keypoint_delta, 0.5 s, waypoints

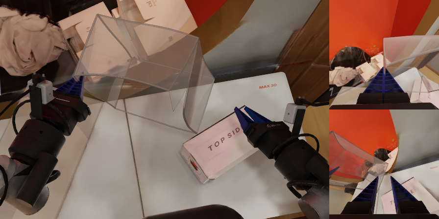R 193 885 289, -50 33 80, 77 60 23, 37. L -189 788 338, 32 23 92, 94 -16 -29, 2. Camera 1168, 0 95 31, 100 0 0

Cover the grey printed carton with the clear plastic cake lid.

R500500500504502501497497499 L538544494472442517481448511
